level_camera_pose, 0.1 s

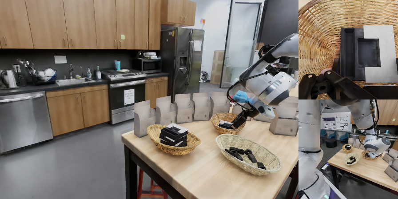R 436 400 783, -43 85 31, 59 0 81, 88. Camera 423, 0 31 95, 100 -1 0
R609600446457585531559500581088

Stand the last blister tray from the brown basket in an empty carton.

R609600446457585531559500581085
